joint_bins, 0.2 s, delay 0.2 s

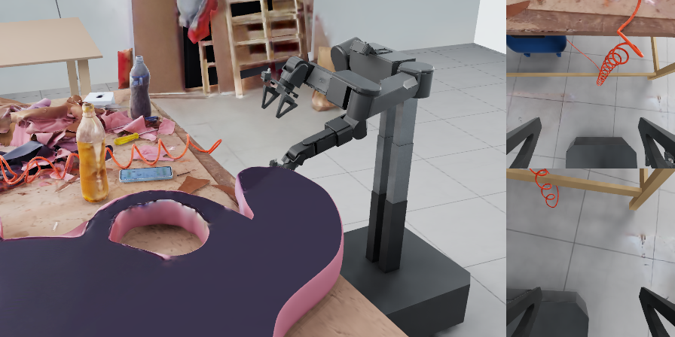R joints 16 8 1 -92 -1 1 43, 418 -254 -361, 55 -6 -83, 7 -99 12, 99. L joints 93 -24 -82 102 61 76 -89, 641 96 146, 57 0 -82, 0 -100 0, 99. Torso joints 80. Base. Camera 1626 1871 892, -41 -80 -43, -89 46 0

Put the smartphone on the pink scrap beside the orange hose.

128 128 128 128 128 128 128 253 128 128 128 128 128 128 128 253 128 136 127 128
